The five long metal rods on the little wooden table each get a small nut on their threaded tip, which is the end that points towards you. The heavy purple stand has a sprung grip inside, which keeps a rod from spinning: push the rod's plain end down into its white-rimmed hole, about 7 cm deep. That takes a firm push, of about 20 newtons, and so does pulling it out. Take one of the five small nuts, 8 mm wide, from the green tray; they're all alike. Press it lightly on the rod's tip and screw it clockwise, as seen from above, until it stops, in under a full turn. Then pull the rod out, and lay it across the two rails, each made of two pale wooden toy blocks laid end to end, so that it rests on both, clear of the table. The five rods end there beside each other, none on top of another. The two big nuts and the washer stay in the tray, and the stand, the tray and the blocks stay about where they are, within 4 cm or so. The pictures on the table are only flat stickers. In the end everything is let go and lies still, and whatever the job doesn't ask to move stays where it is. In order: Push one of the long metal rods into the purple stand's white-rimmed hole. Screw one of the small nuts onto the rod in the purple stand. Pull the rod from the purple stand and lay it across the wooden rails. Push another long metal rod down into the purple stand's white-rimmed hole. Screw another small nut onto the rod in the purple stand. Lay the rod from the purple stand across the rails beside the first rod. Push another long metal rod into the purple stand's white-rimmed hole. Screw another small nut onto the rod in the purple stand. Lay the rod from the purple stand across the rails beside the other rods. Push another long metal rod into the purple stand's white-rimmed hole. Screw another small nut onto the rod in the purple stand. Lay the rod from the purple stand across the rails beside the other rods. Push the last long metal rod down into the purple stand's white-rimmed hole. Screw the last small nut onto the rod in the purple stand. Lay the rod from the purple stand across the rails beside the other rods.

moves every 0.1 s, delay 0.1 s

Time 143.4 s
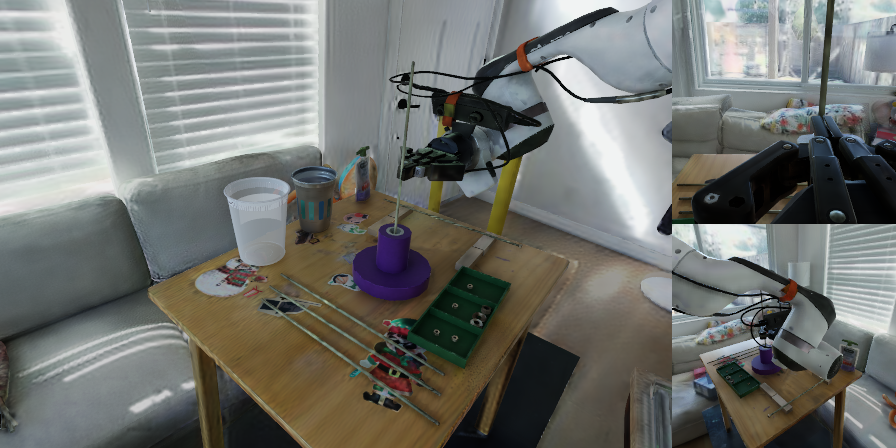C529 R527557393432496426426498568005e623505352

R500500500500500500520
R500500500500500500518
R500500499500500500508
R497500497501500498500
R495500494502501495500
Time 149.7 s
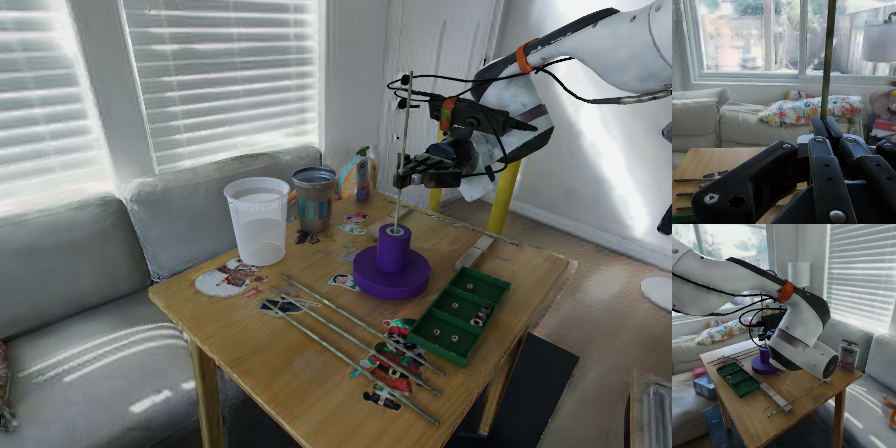C529 R525560391431499427427500569005e624504351

R500509501
R500509501
R500504501501500498527
R500500501501500498527
R500499501501500498525
R499492501499501501515
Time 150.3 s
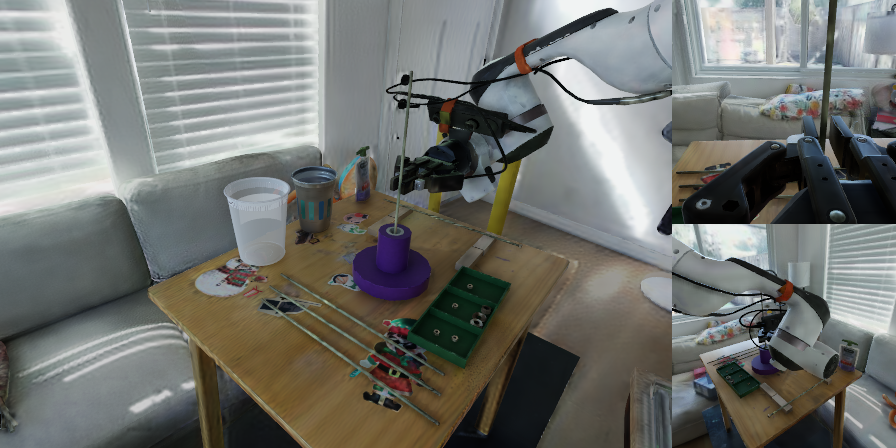C529 R525562391432502427427501568022e624504351

R508489509502499501505
R516488518504498501500
R522490515510494501500
R524491509515490501500
R522494498518486501500
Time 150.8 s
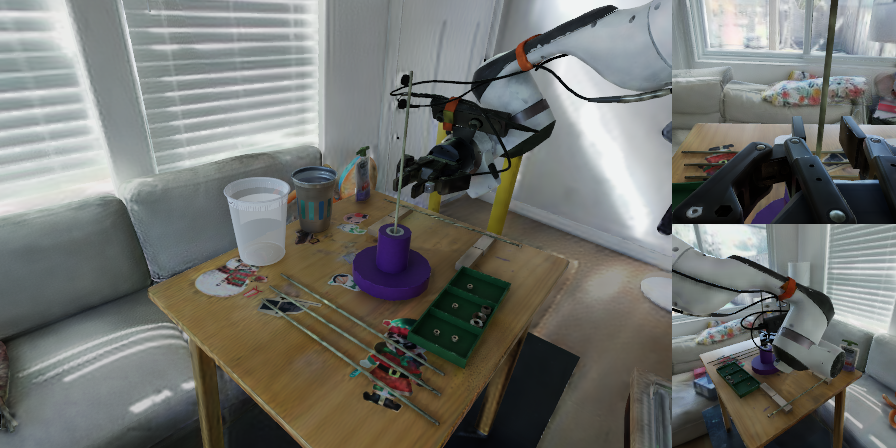C529 R530565394434509426425497566032e624504352

R518495491520485500500
R516495486520484500500
R515494484521484500500
R515493482521485501500
R515493482522486501500
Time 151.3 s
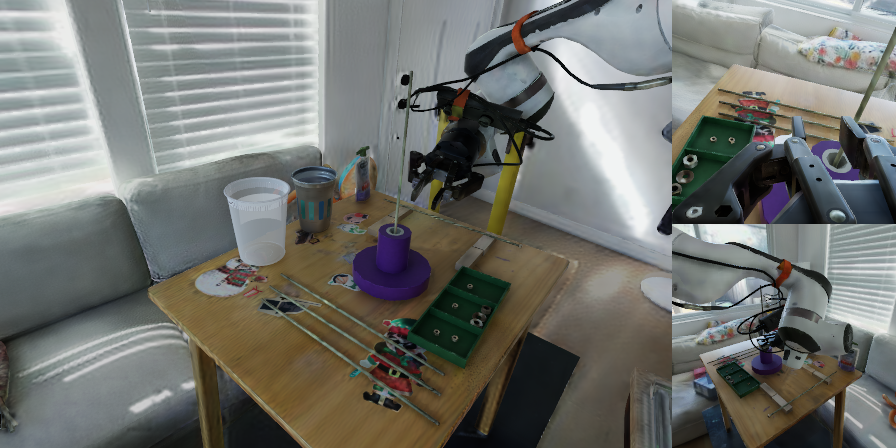C529 R537569392450532419413484548032e624504351

R514494481522486501500
R514494481522487501500
R513495480522487501500
R513497479521487501500
R513499476521487501500
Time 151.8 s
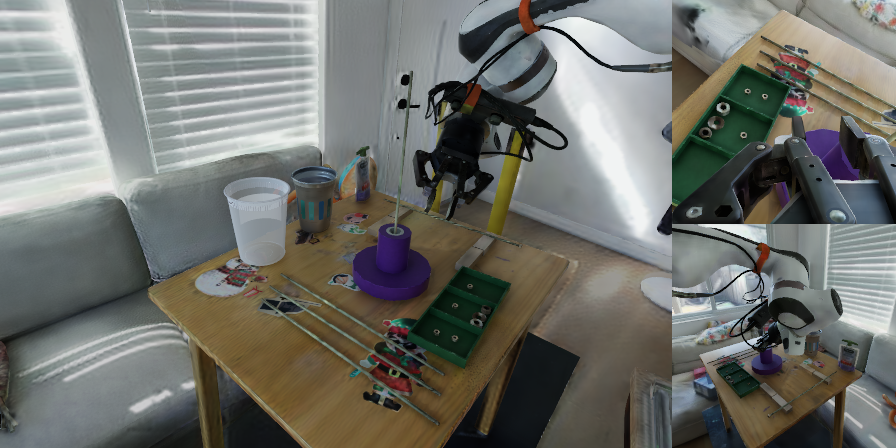C529 R543573388467557425406476523032e628501345

R513502475520487501500
R513504474520487501500
R513506473520487502500
R512508473520486502500
R512509473520486502500
